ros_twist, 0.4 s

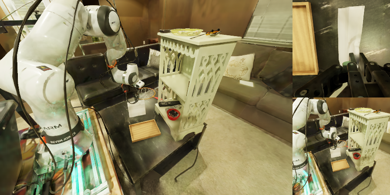R 463 341 204, 0 -1 -100, 28 96 -1, 9. Camera 138 -424 824, 40 71 -58, 86 -51 -3

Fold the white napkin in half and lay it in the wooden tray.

twist: {linear: {x: -0.003, y: -0.132, z: 0.018}, angular: {x: -0.02, y: 0.01, z: 0.01}}
gripper: {position: 0.000}
